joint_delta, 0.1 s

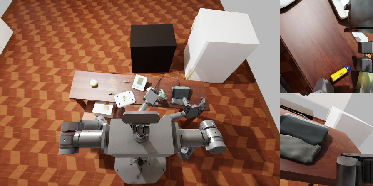R joints -111 104 -141 105 51 117 128, 361 -437 116, 94 -2 -35, 12 95 27, 123, tips -60 -29 152, -103 -170 146, -78 -189 142, -6 -90 64. L joints -106 -115 -36 47 -74 26 -89, 423 -110 29, 6 7 -100, 99 -15 5, 57, tips -58 79 132, -68 142 127, -46 170 130, -11 105 32. Camera -151 7 1247, 46 -1 -89, -1 -100 0

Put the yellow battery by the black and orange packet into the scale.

R500500500500500500500501t500501500i500500500 L495502505495506504483502t500500500i500499500m500499500
